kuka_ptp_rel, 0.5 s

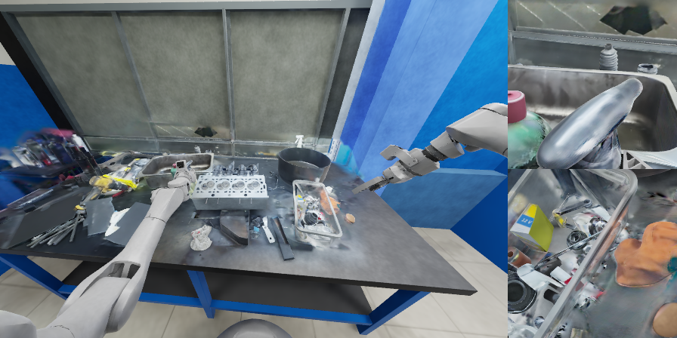R joints 14 -80 -49 -82 30 -71 71, 559 -478 266, 34 31 -89, 37 -91 -18, 119. L joints 32 20 2 -89 -28 32 24, 800 424 206, 90 32 -29, 33 -94 1, 35. Base. Camera 51 26 665, 86 -1 -50, 0 -100 2

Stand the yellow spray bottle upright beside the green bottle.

L: PTP_REL {A1 -0.01, A2 0.00, A3 0.00, A4 0.01, A5 0.12, A6 -0.41, A7 -0.05}
L: GRIP(84.6)
